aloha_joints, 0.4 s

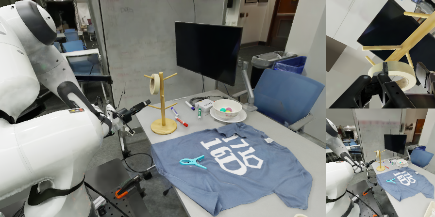R joints 95 45 -25 -129 -105 98 137, 427 413 213, 98 6 18, 7 78 -62, 47. Camera 89 -321 637, 44 75 -50, 84 -53 -5
[1.661, 0.786, -0.431, -2.253, -1.837, 1.709, 2.397, 0.53]

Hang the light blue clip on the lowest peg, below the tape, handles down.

[1.546, 0.518, -0.427, -2.371, -1.683, 1.989, 2.149, 0.53]
